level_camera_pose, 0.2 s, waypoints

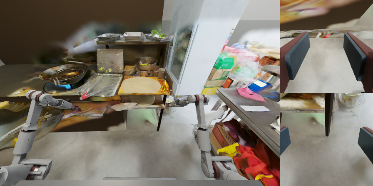R 271 599 574, -3 80 60, 100 0 5, 78. L -501 566 505, 4 87 48, 100 0 -7, 44. Base. Head 0 38. Camera 554, 0 62 78, 100 0 0
R568650393497580560600500505078 L375642376504587548600500493044 B500500500 E500500

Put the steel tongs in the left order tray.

R565643394497581559600500505078 L371631381504585552600500492042
